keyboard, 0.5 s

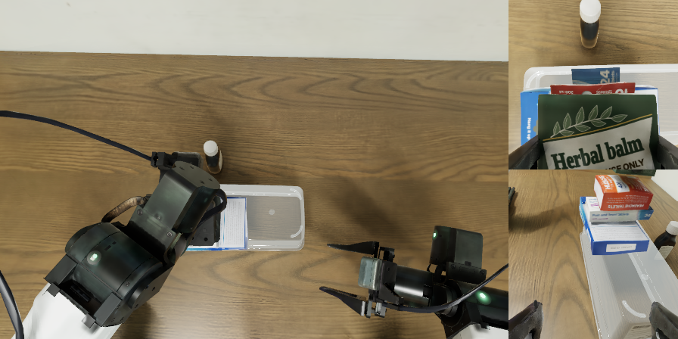R 130 575 34, -92 31 26, 22 -16 96, 66. L -99 538 130, 7 87 50, 100 -5 -4, 57. Camera 765, 0 94 34, 100 0 0

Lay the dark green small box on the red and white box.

R> x1 L> x6
